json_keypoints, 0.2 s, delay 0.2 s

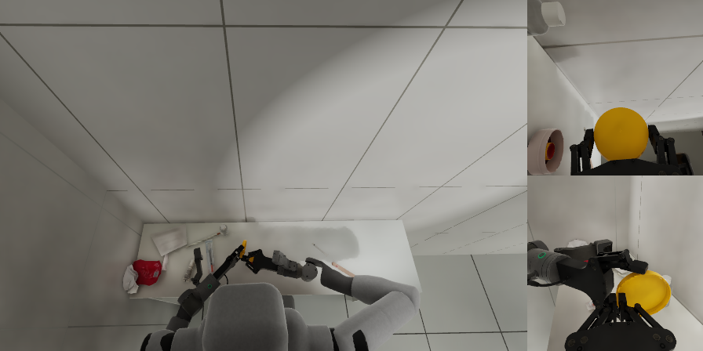R 278 39 131, 24 97 0, 97 -24 1, 4. L 307 45 132, 72 -69 -1, 0 -1 100, 72. Camera 60 -14 1192, 48 -3 -88, -3 -100 2
{"right": {"points": [248.8, -77.1, 131.1, 266.2, 42.2, 130.7, 289.1, 36.5, 130.8]}, "left": {"points": [220.1, 128.3, 132.5, 306.9, 44.9, 177.5, 306.5, 45.4, 85.9]}}

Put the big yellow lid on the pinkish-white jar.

{"right": {"points": [249.0, -77.2, 130.9, 268.0, 41.7, 130.4, 287.4, 36.9, 130.5]}, "left": {"points": [223.3, 127.4, 130.6, 309.8, 44.3, 165.6, 309.8, 44.3, 95.6]}}
